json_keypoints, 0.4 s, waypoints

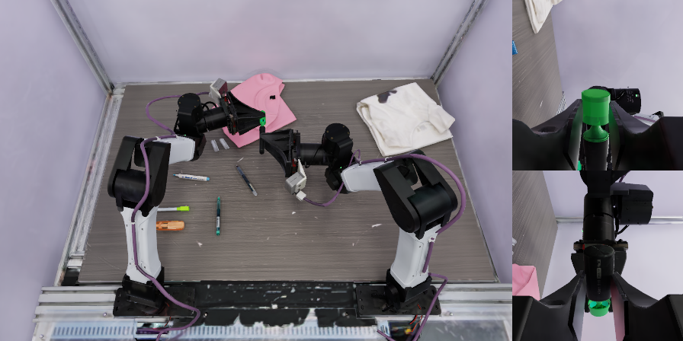R 364 19 194, 4 100 0, 0 0 100, 25. L 445 30 195, 32 -95 0, 0 0 100, 25. Camera -159 15 966, 49 3 -87, 0 -100 -3
{"right": {"points": [358.6, -100.8, 194.0, 363.9, 19.1, 171.6, 363.8, 19.0, 216.8]}, "left": {"points": [406.5, 144.1, 194.8, 445.0, 30.4, 217.3, 445.2, 30.5, 172.2]}}

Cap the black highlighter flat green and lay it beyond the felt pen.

{"right": {"points": [375.7, -103.8, 193.4, 385.4, 15.8, 183.6, 385.4, 15.8, 203.6]}, "left": {"points": [403.7, 142.9, 193.0, 438.5, 28.1, 202.8, 438.5, 28.1, 182.8]}}
